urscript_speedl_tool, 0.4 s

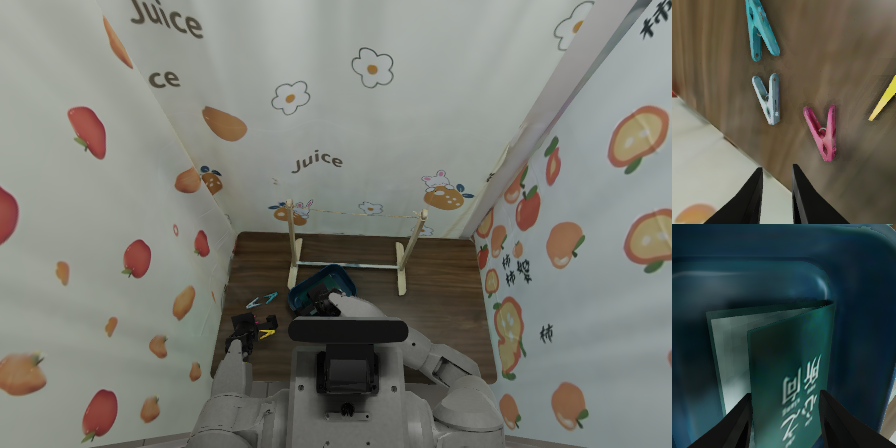R -83 1243 360, -29 91 29, -51 -41 76, 41. L -318 1211 278, -14 82 56, 21 58 -79, 18. Camera 1304, -1 88 47, 100 1 0

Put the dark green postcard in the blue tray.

speedl(in_tool([-0.002, -0.047, -0.024, 0.29, 0.14, 0.03]), a=5) # right
rq_move(124) # right
speedl(in_tool([0.000, 0.000, 0.000, 0.00, 0.00, 0.00]), a=5) # left
rq_move(201) # left
